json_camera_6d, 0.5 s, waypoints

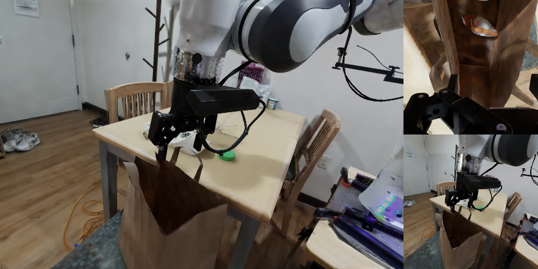R -48 43 453, -21 85 48, -77 15 -61, 87. Camera 395, 16 -90 -40
{"arm": {"position": [-0.048, 0.043, 0.453], "rotation": [0.599, 0.498, -0.627, -0.773, 0.155, -0.615], "gripper": 0.087}}

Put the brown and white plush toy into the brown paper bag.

{"done": true}
